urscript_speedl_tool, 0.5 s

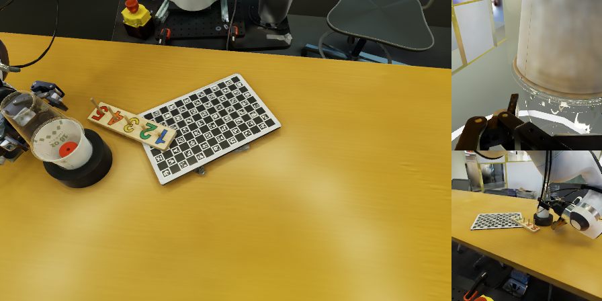R -303 385 235, 84 -25 -47, 49 0 87, 84. Camera 543, 1 90 45, 100 -1 0

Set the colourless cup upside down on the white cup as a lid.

speedl(in_tool([-0.019, 0.000, -0.055, 0.00, 0.01, 0.01]), a=5)
rq_move(1)
